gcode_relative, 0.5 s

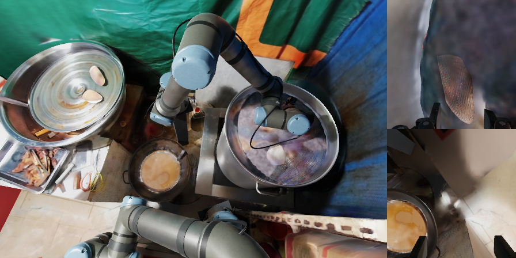R -428 -242 832, 1 0 -100, -90 -43 -1, 76. L 506 60 880, 46 49 -74, -51 -54 -67, 49. Camera -84 -218 1749, 12 34 -93, 94 -33 0

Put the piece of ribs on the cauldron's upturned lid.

T1 G91 G1 X0.0 Y0.0 Z0.0 A0.0 B0.0 C0.0 S76.3
T2 G91 G1 X1.7 Y8.5 Z0.0 A0.0 B0.0 C0.0 S49.2
